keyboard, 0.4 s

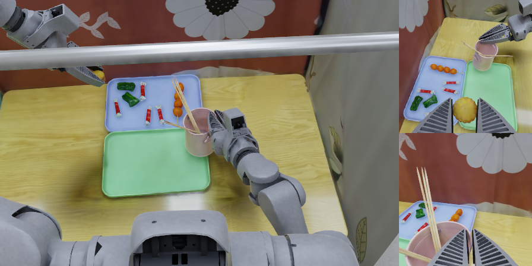R 43 1007 784, -29 41 86, 95 1 32, 8. L -257 857 795, 56 82 11, 20 -1 -98, 38. Camera 1149, 0 81 58, 100 0 0

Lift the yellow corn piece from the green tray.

R> a37 s3 q5 x8 L> r2 w1 x12
